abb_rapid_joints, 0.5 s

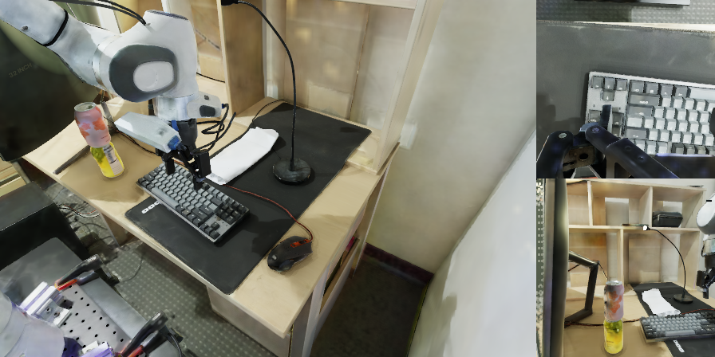R joints -5 -5 3 -145 1 132 -5, 415 -11 164, -15 1 -99, -1 100 1, 89. Camera 105 -478 624, 61 44 -65, 58 -81 -1
MoveAbsJ [-4.9,-5.0,3.3,-144.9,1.0,132.1,-4.5], vmax, fine, tool0;
g_MoveTo 88.5;

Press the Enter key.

MoveAbsJ [-4.9,-4.5,3.1,-144.6,1.0,132.4,-4.5], vmax, fine, tool0;
g_MoveTo 89.0;
